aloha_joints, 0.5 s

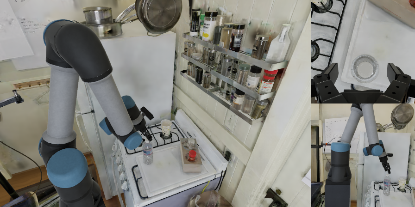R joints -172 -70 146 -187 -93 8, 405 180 295, 37 0 -93, 0 -100 0, 71. Camera 41 -473 999, 46 70 -54, 84 -55 0
[-3.000, -1.229, 2.544, -3.268, -1.624, 0.134, 0.84]

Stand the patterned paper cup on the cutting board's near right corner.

[-2.816, -1.145, 2.224, -3.044, -1.719, 0.322, 0.99]
